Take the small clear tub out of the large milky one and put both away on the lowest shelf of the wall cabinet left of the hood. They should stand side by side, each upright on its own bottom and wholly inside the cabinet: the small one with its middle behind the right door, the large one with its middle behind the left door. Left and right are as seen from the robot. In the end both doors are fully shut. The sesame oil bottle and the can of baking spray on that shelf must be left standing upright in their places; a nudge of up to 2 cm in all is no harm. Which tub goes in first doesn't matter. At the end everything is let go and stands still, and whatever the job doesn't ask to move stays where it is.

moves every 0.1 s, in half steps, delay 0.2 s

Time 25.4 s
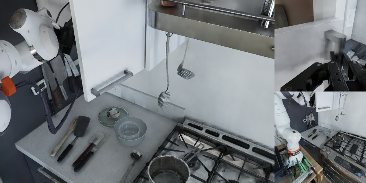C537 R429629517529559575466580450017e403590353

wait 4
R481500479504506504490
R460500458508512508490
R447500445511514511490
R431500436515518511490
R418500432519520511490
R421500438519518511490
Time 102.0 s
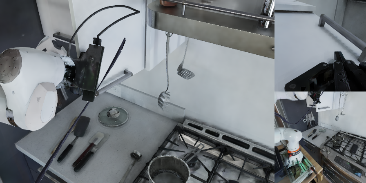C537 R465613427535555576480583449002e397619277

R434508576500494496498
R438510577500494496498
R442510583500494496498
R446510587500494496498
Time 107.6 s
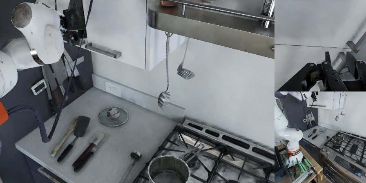C537 R441606496526548584512584448039e408589330

R479512443496506502535
R481512447496506504525
R485512451496506504515
R488514453496506502506
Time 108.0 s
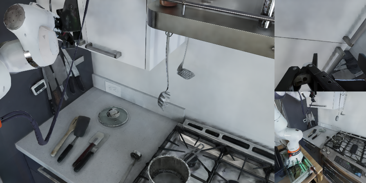C537 R438606492525548584512584448077e407590325

R488514455496506502500
R486514455496506502500
R490514458496506502500
R492516464496508502500
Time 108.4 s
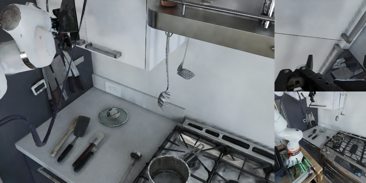C537 R437605489525548584512584448088e406591322

R496516468496508502500
R499518472496508502500
R499518474496506502500
R501518474496506502500
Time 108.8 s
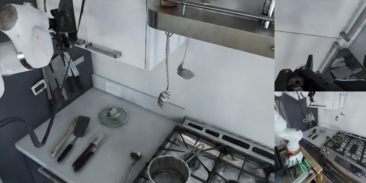C537 R436604487525549584512584448088e406591320

R499512476496506502500
R499508482
R497502490
hold
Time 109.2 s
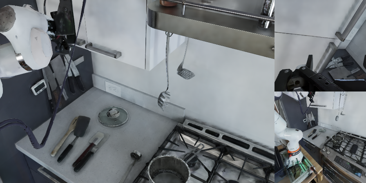C537 R436606485527550582510583446088e405591319

hold
R502500504
R502500506
R500500506
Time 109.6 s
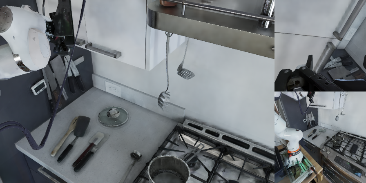C537 R435607483527551582509583445088e405592317

R500500506
R500500506
R500500506
R500498504
R500498504
R500496504
R500496504
R500496504
R500496502
R500496502
hold
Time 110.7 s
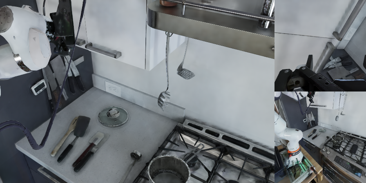C537 R436607484527551582509583445088e405592318

hold
hold
hold
hold
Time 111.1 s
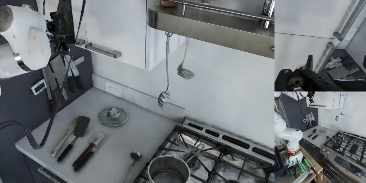C537 R436606484527551582509583445088e405592318

hold
hold
hold
hold
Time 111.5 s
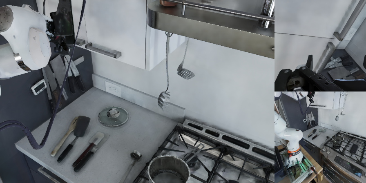C537 R436607484527551582509583445088e405592318

done
